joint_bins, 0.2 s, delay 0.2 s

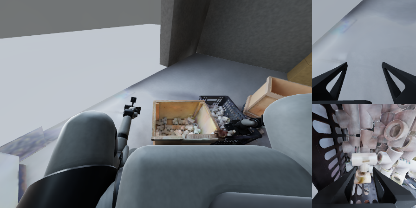R joints -20 80 -46 -80 -16 -15 -43, 359 -500 126, 4 2 -100, 100 8 4, 45. L joints 6 14 0 -98 -1 39 -1, 593 273 122, 75 11 -65, -3 -98 -20, 89. Torso joints 15. Base. Camera 63 60 740, 69 0 -72, 0 -100 0

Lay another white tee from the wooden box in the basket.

113 145 118 102 143 141 118 170 128 128 128 128 128 128 128 253 128 128 128 128
